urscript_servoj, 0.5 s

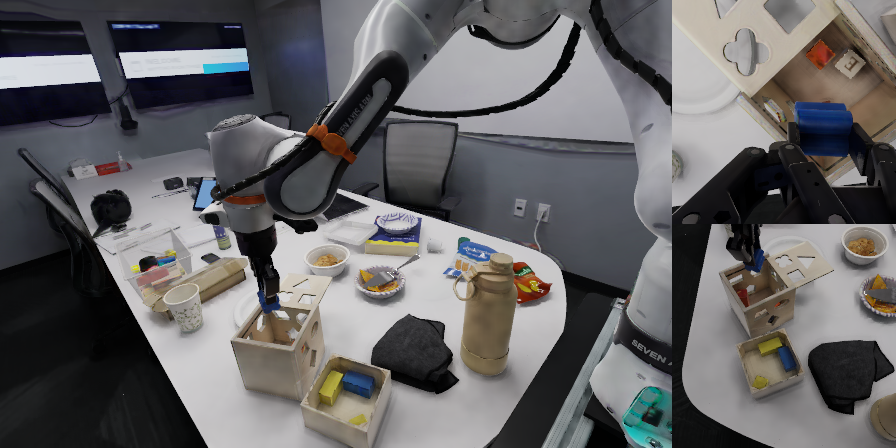R joints -15 35 46 -112 -44 136 -20, 559 288 211, 12 -3 -99, -97 23 -12, 40. Camera 32 516 603, 71 -57 -42, -66 -75 -10
servoj([-0.2534, 0.6160, 0.7950, -1.9624, -0.7687, 2.3820, -0.3539])
rq_move(138)

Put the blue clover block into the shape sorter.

servoj([-0.2456, 0.7768, 0.7402, -1.9303, -0.8190, 2.4781, -0.3696])
rq_move(255)
